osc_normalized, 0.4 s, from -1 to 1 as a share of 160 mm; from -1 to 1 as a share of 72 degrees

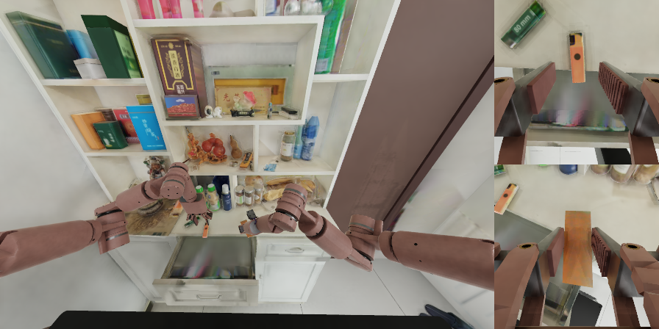R 448 10 101, 56 27 -78, 43 -91 -1, 30. L 484 219 78, 19 -1 -98, 5 -100 2, 46. Base. Camera 49 -1 623, 88 2 -48, 1 -100 -1

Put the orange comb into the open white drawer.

[-0.225, 0.465, -0.481, 0.004, -0.020, 0.131, 1.00, 0.007, -0.007, 0.014, 0.009, 0.010, 0.049, -0.17, 0.000, 0.000, 0.000]
